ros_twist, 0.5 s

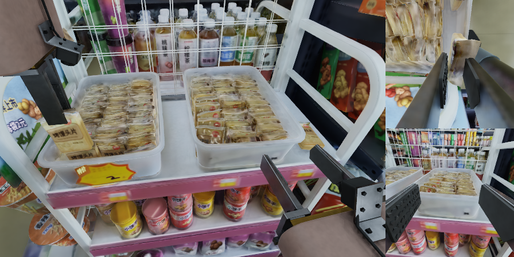R 507 -223 124, 62 78 -7, 78 -62 2, 69. L 346 76 162, -3 -2 -100, -65 -75 4, 16. Camera 275 -234 345, 59 48 -65, 63 -78 0

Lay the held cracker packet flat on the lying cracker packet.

right_twist: {linear: {x: -0.170, y: 0.166, z: 0.022}, angular: {x: 0.53, y: -0.33, z: 0.32}}
right_gripper: {position: 0.070}
left_twist: {linear: {x: 0.105, y: -0.112, z: 0.032}, angular: {x: -0.74, y: 0.49, z: 0.29}}
left_gripper: {position: 0.014}
